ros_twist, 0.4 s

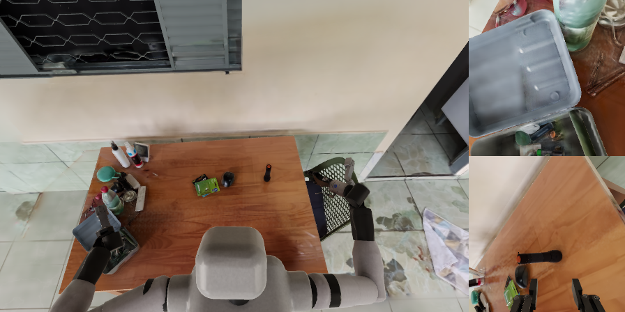R 509 -346 200, 67 47 -58, -29 -55 -78, 39. L 251 543 89, 20 31 -93, 49 -85 -18, 29. Camera -98 1 1250, 57 0 -82, -2 -100 -2

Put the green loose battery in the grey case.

right_twist: {linear: {x: 0.000, y: 0.000, z: 0.000}, angular: {x: 0.00, y: 0.00, z: 0.00}}
right_gripper: {position: 0.040}
left_twist: {linear: {x: -0.001, y: -0.001, z: 0.047}, angular: {x: -0.01, y: -0.01, z: 0.01}}
left_gripper: {position: 0.052}
